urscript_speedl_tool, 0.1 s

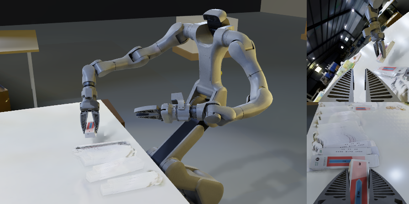R -322 754 1641, 9 71 -69, -99 -1 -15, 54. L -68 598 1495, -97 10 22, 21 79 57, 29. Base. Camera 816, 0 34 94, 100 0 0

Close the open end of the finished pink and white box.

speedl(in_tool([-0.018, 0.014, -0.011, -0.04, -0.08, -0.12]), a=5) # right
rq_move(149) # right
speedl(in_tool([0.000, 0.000, 0.000, 0.00, 0.00, 0.00]), a=5) # left
rq_move(191) # left
set_base([0.000, 0.000, 0.00])
